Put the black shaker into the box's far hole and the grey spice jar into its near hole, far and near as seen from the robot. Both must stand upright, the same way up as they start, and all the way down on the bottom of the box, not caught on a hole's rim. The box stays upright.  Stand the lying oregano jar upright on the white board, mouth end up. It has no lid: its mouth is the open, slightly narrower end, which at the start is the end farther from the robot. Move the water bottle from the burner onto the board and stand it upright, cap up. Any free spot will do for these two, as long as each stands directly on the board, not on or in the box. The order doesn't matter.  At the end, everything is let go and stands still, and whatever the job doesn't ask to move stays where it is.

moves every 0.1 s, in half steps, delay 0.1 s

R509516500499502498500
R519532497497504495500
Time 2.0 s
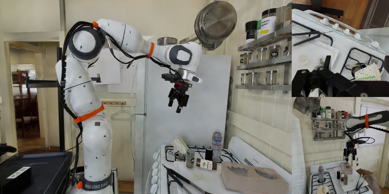C506 R537541445476597511469482593087e442472396

R534558497496508491500
R546576493492510488500
R549584491490512489500
R551588491489512487500
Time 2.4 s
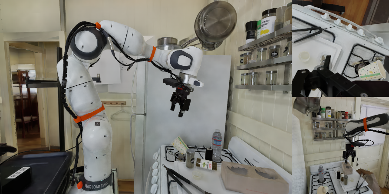C506 R542548445480597511471484594087e443472397

R552588492491512487500
R553588490490512485500
R541566489492510488500
R541566489492512488500
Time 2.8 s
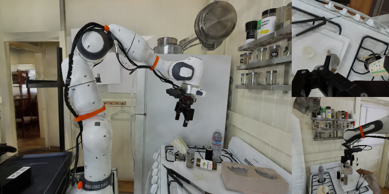C506 R549561445485599508475488596087e448472399

R546568489491512487500
R552578488490514485500
R541566489490510489500
R539564490491510491500
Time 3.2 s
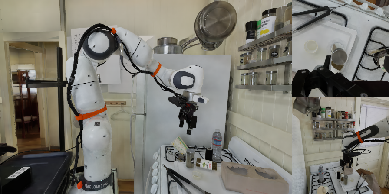C506 R555571444491599506480492598087e452471401

R538558490493510490500
R538554490493508490500
R533548490493508490500
R529540490494506492500
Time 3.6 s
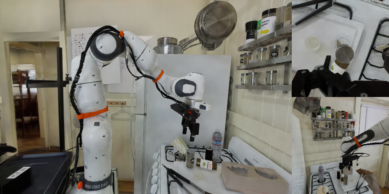C506 R560580444494600503483496598087e457472403

R522528491496506491500
R519522493496504493500
R516518492496504493500
R516518492496504493500
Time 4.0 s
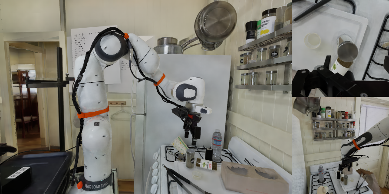C506 R562584443496600502485497599087e461472404

R516520492496504493500
R516520492495504494500
R513520491496504495500
R512514492496504495500
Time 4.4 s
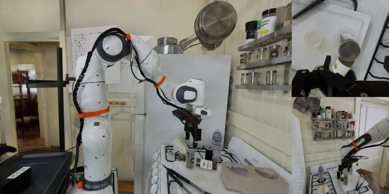C506 R564587443498600501486499599087e462472404

R510508493
R508504494
R508502494
R508500494
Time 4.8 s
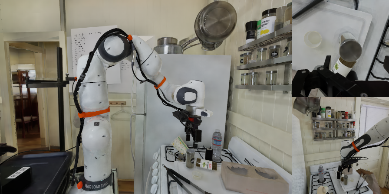C506 R564588443498600500487499599087e463472405

R506502495
R503502496
hold
hold
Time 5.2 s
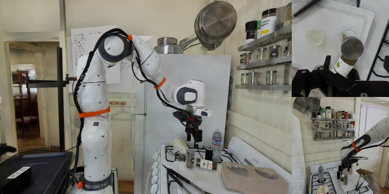C506 R565588442500600500488500599087e463472405

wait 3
R494512496
R490526494
R489538492
R489546492
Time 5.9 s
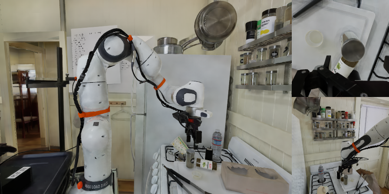C506 R565590442500600499488500599087e463472405

R495544494
R498540496
R500526500
R502514499
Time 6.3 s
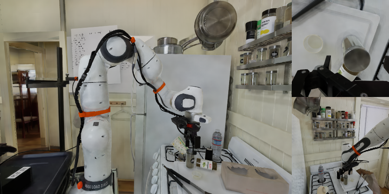C506 R563597441500600499488501599087e465473405

R503504501500500500460
R502500499502500499460
R502498499502500499460
R500498500500500500460
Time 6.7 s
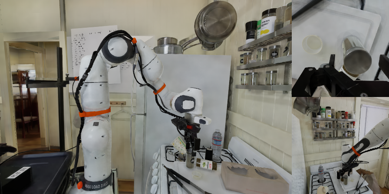C506 R564598441500600500488500599070e466473406

R500498500500500500460
R500500500500500500460
R500498500500500500460
R500500500500500500460
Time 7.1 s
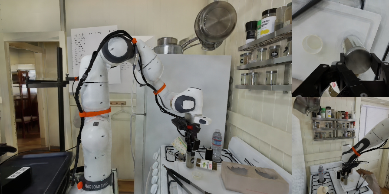C506 R564598441500600500488500599044e466473405

R500500500500500500460
R500500500500500500460
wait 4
R500478500
R500456500
R502416499
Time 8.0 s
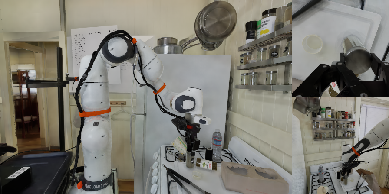C506 R564598441500600500488500599044e466473405

R502380495
R521362479
R541360460
R558396445
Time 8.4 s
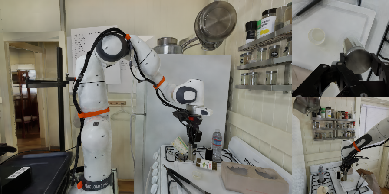C506 R566584441502600500489500599044e462472404

R569436435
R573468435499496507490
R577490440499494507490
R584498443499494507490
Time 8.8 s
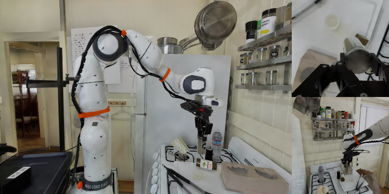C506 R576573431503600501490500599044e462472402

R585500445499494507490
R586498444499496507490
R585496443499496507490
R586494444499496507490
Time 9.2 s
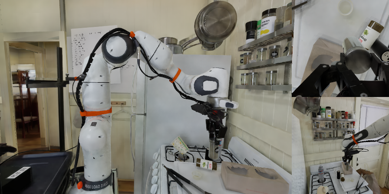C506 R587574422503600500490500599044e471474403

R580494450499496507490
R570494457499496507490
R559494467501494506490
R549494474501494506490
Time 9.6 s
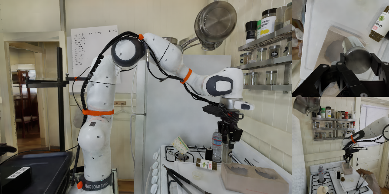C506 R598574414502600500490501599044e480477403

R540494481501496506490
R528492489501496506490
R521492492503496505490
R519492493503496505490
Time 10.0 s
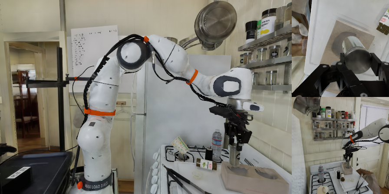C506 R604574410502600499490501599044e485479403

R516492492503496505490
R516494492503496505490
R518494491503496505490
R517494494503496505490
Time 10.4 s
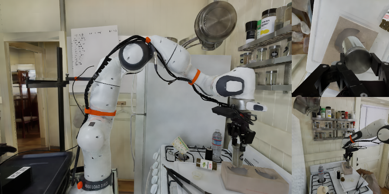C506 R606574409502600499489502599044e487480403

R512494497503496505490
R507494501503496505490
R504494503504496507490
R500494504504496507490
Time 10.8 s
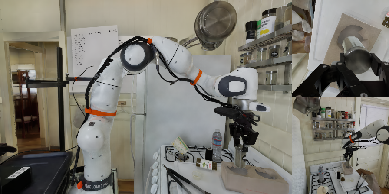C506 R608574408502600498489502599044e489481403

R500494504503496505490
R500494504504496505490
R502494504504496505490
R502496504
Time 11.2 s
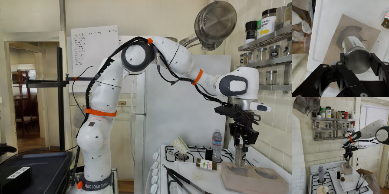C506 R607574408501600499488501599044e490481403

hold
hold
hold
hold
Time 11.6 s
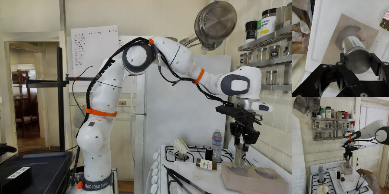C506 R608573408499600500487500599044e491482403

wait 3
R505512502
R511526504
R511556504
R512578503
R512586503
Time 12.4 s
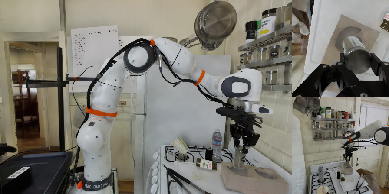C506 R608577408498600500487499599044e492482403

R510570502
R506558504
R504546503499500494490
R504540503499500494490
